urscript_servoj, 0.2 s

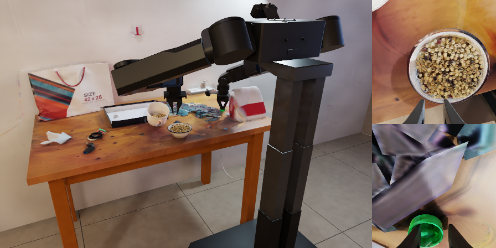R joints -65 8 90 -20 -64 37 60, 585 -158 17, 0 -3 -100, 82 -58 2, 24. L joints 57 -49 -82 110 71 41 -74, 386 227 124, 7 -3 -100, -33 -94 0, 16. Camera -758 692 598, 83 -38 -40, -41 -91 0
servoj([-1.1383, 0.1390, 1.5745, -0.3504, -1.1102, 0.6372, 1.0417]) # right
rq_move(193) # right
servoj([0.9925, -0.8549, -1.4298, 1.9122, 1.2474, 0.7080, -1.2949]) # left
rq_move(214) # left

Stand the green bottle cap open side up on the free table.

servoj([-1.1392, 0.1383, 1.5754, -0.3564, -1.1090, 0.6366, 1.0451]) # right
rq_move(190) # right
rq_move(211) # left
